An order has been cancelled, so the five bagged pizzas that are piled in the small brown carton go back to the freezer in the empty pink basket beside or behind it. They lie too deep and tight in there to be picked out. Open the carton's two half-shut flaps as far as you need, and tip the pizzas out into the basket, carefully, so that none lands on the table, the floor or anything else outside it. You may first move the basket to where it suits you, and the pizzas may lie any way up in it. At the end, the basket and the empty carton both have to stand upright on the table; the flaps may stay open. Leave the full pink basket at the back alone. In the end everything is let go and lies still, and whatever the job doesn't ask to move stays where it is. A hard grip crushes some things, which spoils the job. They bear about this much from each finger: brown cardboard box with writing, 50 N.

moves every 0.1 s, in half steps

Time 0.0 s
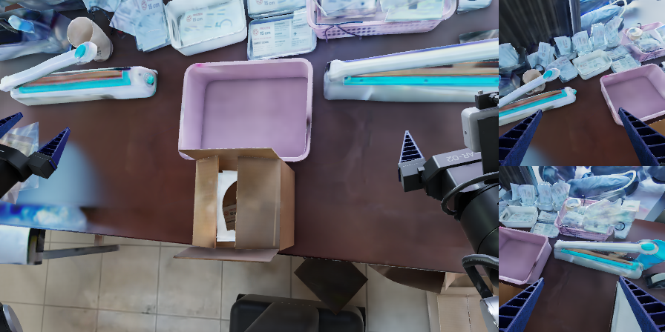C573 R535641286485560578598500519104e555641189 L375637297526554580595502468104e343642200

L508506505500502502460
L519510513498506506460
L544522527497512514460
L561532540497518520465
L579546549496524524477
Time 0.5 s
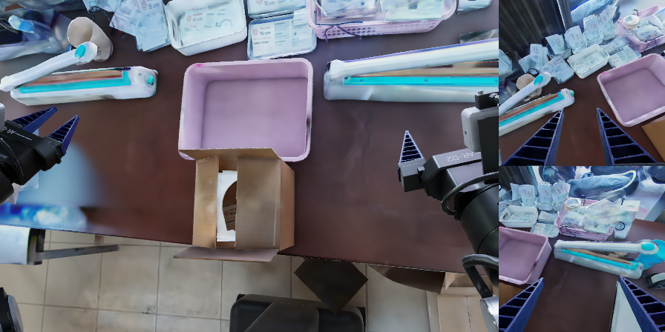C573 R535641286485560578598500519104e555641189 L384643303527559576590512459041e345640207

L584552557494526528491
L588558556494530530500
L586560555494530532500
L582566553492530533500
L579566551492532535500
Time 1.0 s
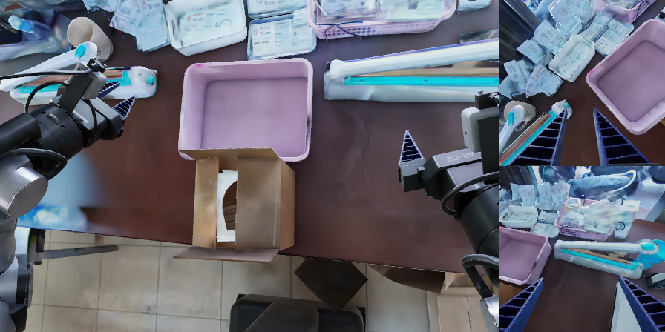C573 R535641286485560578598500519104e555641189 L404659317526572565569533436037e355636225

L569568548492532535500
L567568544492532535500
L557572540492530537500
L550572535492532537500
L540574529492532537500
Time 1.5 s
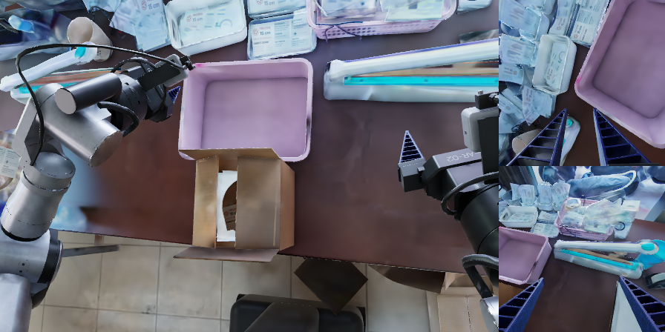C573 R535641286485560578598500519104e555641189 L419677327518583553534545417037e371631239

L534574528494530536500
L525568520494528532500
L517560515494526530500
L507544512497512516500
L506534506
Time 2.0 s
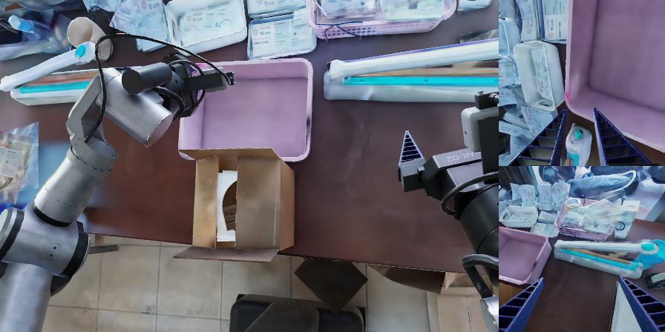C573 R535641286485560578598500519104e555641189 L424692331508588547507546412037e384629244

L500518504
L502510500
hold
hold
L504502500
L504502500
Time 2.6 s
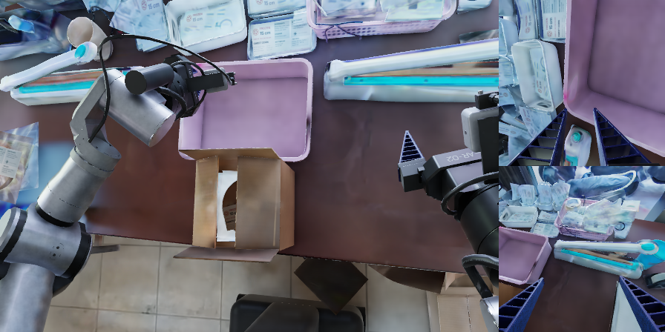C573 R535641286485560578598500519104e555641189 L424693331508588547507546412037e385630243

hold
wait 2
L502516498
L504530496
L494560494
L484582497
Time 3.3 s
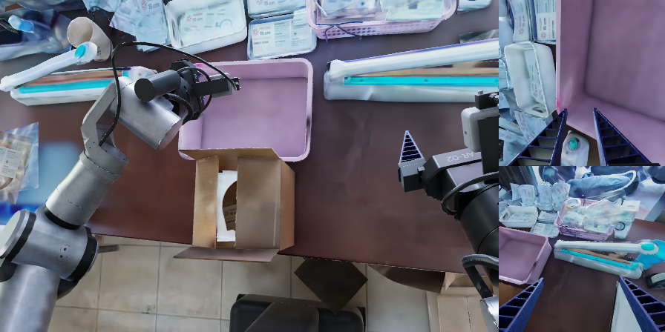C573 R535641286485560578598500519104e555641189 L424702331508588547506547412037e386632242

L462578496
L450558497
L434530502498496500500
L426512501498494500500
L408500496496488500500
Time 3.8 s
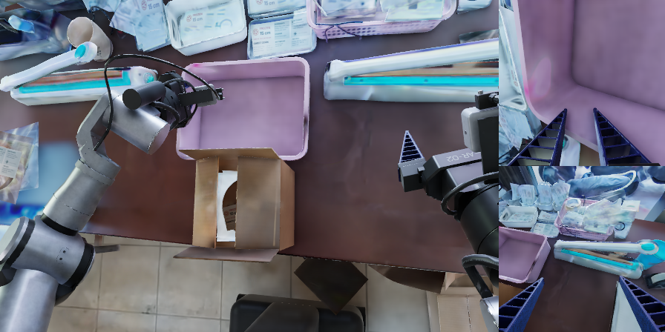C573 R535641286485560578598500519104e555641189 L410712331507588546508546411037e380636239

L395500487494484498500e433488490
L382500468492476499500e418490479
L379500454494474500500
L391504431490472499500
L395502425488470499500
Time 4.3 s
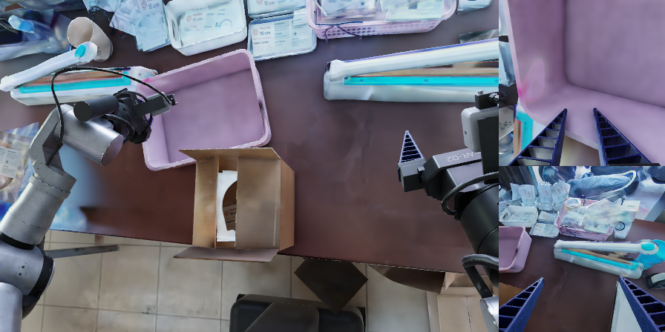C573 R535641286485560578598500519104e555641189 L381712320498591541529539413037e361634232

L402502418486470495500
L404500414486472493500
L402500410486474495500
L404500410486474495500
L404500410486478493500
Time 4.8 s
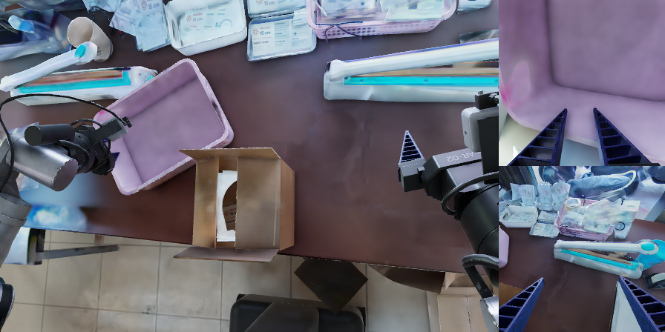C573 R535641286485560578598500519104e555641189 L357713298496596529551526418037e344632218

L400500412486480493500
L407500424488484495500
L420498435492488495500
L445496457496492496500
L462498472
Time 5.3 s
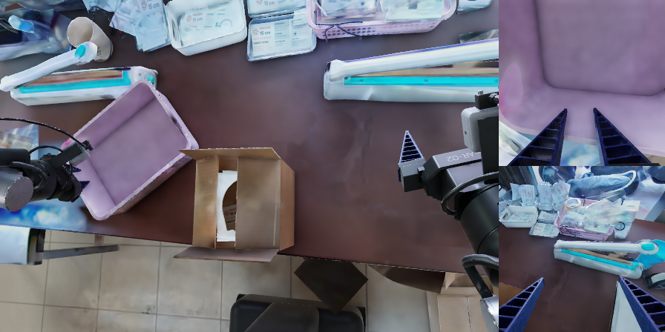C573 R535641286485560578598500519104e555641189 L338713282498598520561517422037e334625207

L491472493500502498500
L502446502498506500500
L521406509498512504500
L535382508500518504500e486456505
L548372505500520504500e488456507
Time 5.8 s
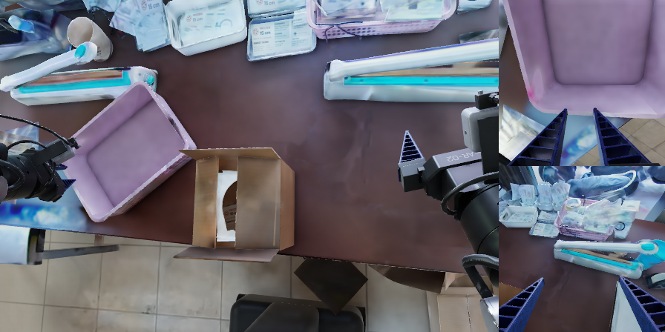C573 R535641286485560578598500519104e555641189 L342694281498598519553517417037e331617207

L558380498500520506500
L572386495500520506500
L579394489498520506500
L589404484500520506500
L595412482500520506500
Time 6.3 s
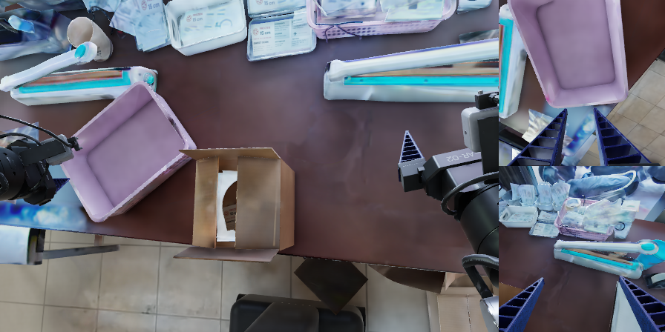C573 R535641286485560578598500519104e555641189 L362668278497598518538518409037e333609214

L601426477498520504500e523464551
L605434477498520504500e530462558
L597444476501518508500
L603452475500518506500
L604460473498516504500
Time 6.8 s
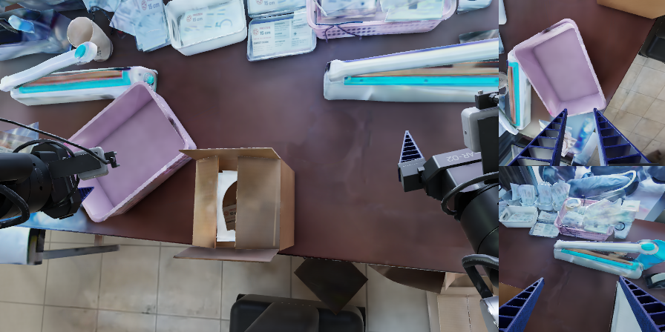C573 R535641286485560578598500519104e555641189 L389655272497598517524517404037e343603229

L605464475500516504500
L606470473500516506500
L610474473501516508500e584448561
L614480473500516506500
L621484474500516504500
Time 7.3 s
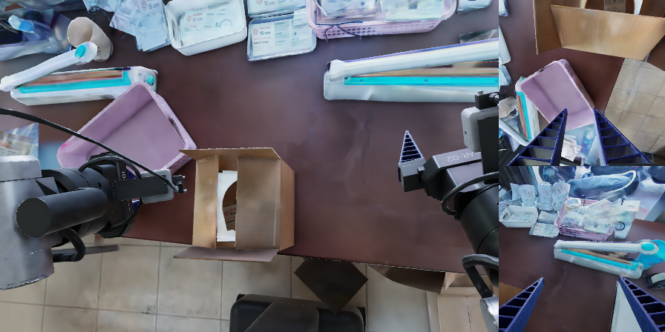C573 R535641286485560578598500519104e555641189 L419649265496598517510517402037e364594244

L618490472498516506500e613468543
L617492474500514506500e618464530
L607498479500512504500
L595500482500510504500
L565500490
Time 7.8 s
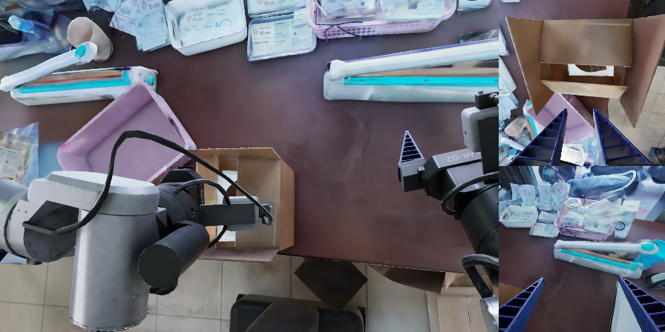C573 R535641286485560578598500519104e555641189 L446649259494598516498516401037e390589251

L540500493500504502500e536462496
L516500499e510464493
L502496504
L496496502
L498496502
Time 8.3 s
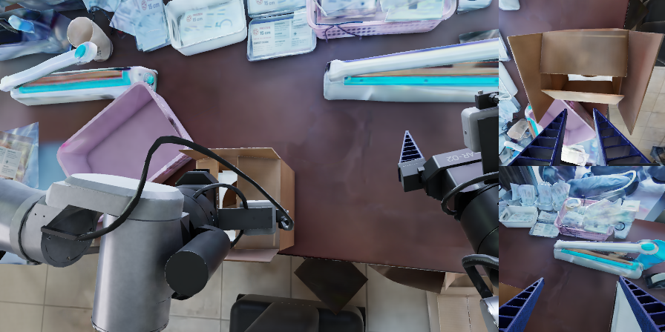C573 R535641286485560578598500519104e555641189 L449649258494598516497516401037e394585251

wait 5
L500518504
L503536510500498500500
L495568520
L492586529e488516503
L487592523e488516503
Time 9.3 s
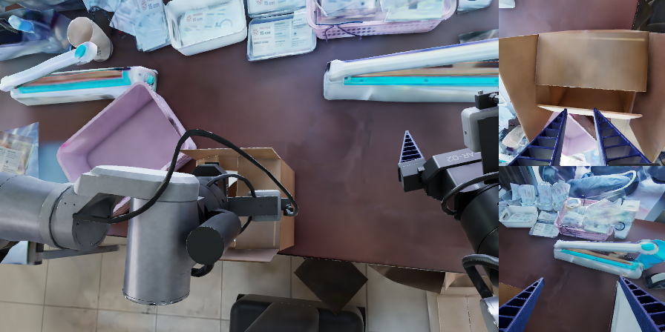C573 R535641286485560578598500519104e555641189 L449662263494598517497517401037e392589251

L485584521
L488548507
L490512497
L486478499
L478462499
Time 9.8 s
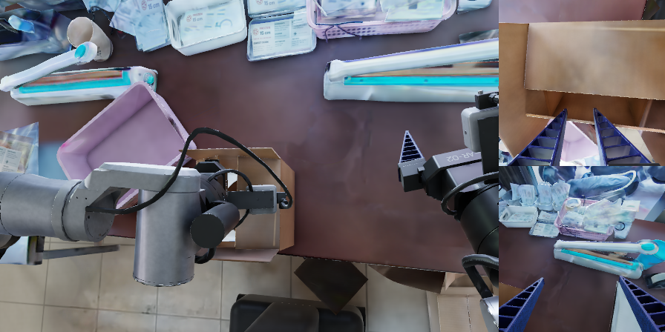C573 R535641286485560578598500519104e555641189 L446668265494599516498516401037e389590251

L468456502e467460492
L462462500e463458490
L462476502
L464488500
L468498498
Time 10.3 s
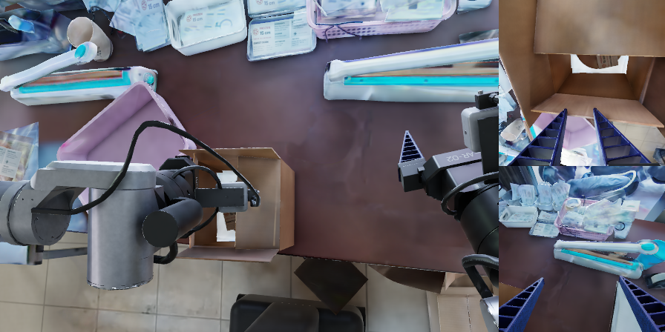C573 R535641286485560578598500519104e555641189 L436661266493598517498517401037e381584249

L472504498
L482506497
L490504499
L524522498499502488500e494506500
L552542499501504478500e494522502
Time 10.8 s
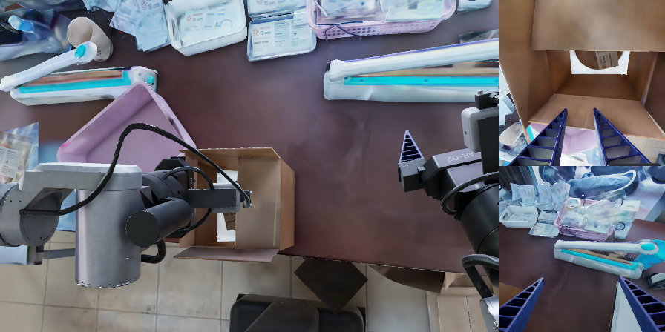C573 R535641286485560578598500519104e555641189 L437663266500599517498517402037e377585249

L568560496498506474500
L580570491496506472500
L558558492497504478500
L532544494499502488500
L520502497
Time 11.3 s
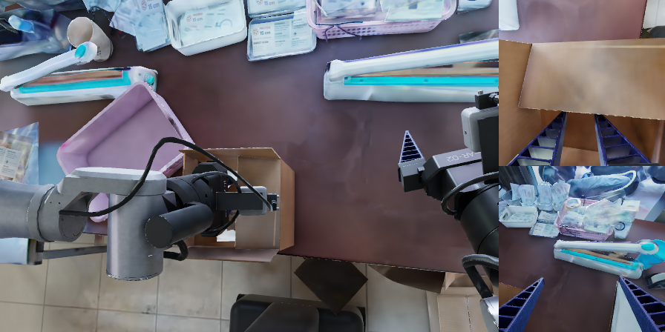C573 R535641286485560578598500519104e555641189 L451675265518597516497517401037e378593250

L518470493
L520450501e512488501
L520450501e516490503
L530452498
L536452502
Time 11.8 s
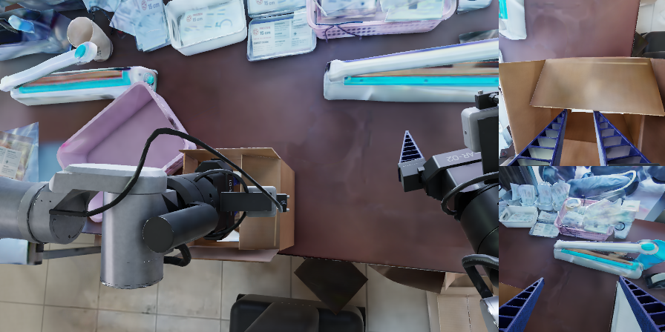C573 R535641286485560578598500519104e555641189 L457664265518597516497517401037e383591250

L542466501
L544480501
L542496497
L540506497
L522508497
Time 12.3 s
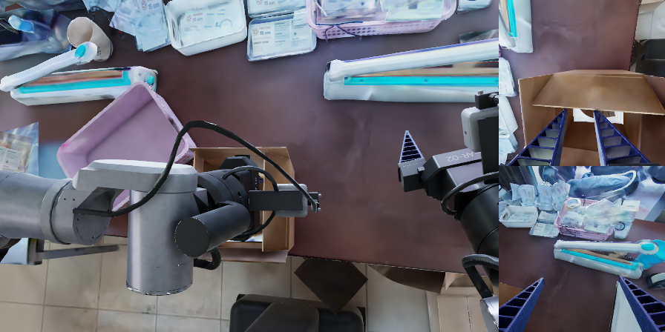C573 R535641286485560578598500519104e555641189 L468660265519597517497517402037e393589251

L504506498
L498506498
L498506498
L498506498
L498504498
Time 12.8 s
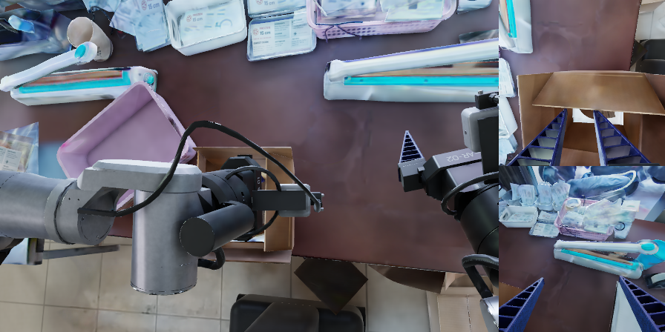C573 R535641286485560578598500519104e555641189 L468661265518597516497517402037e394589251

L498504498
hold
hold
hold
hold
L510474497
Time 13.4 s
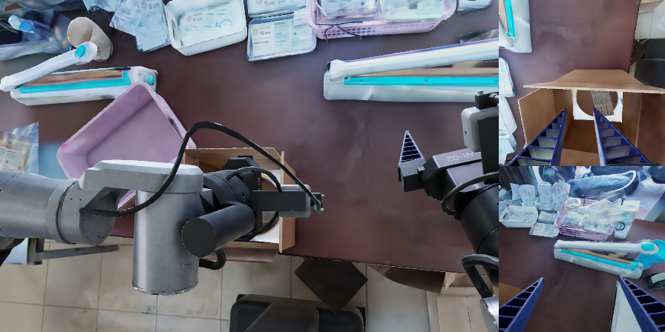C573 R535641286485560578598500519104e555641189 L468661264518597516497517401037e395589251

L520448497500502500500
L550442499
L568458500
L560496498
L540524501
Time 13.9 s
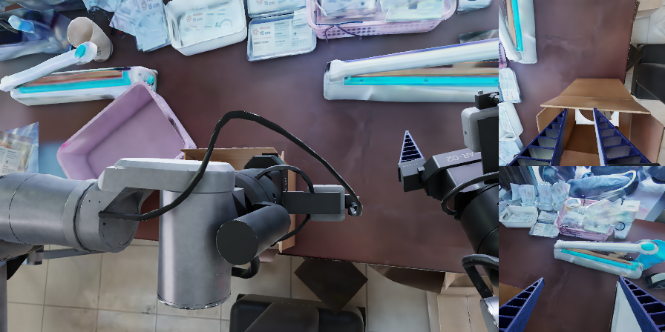C573 R535641286485560578598500519104e555641189 L479654264518597516496517402037e404586250

L514542503
L496544500
L478530501e472528508
L468512502e462520508
L466500500
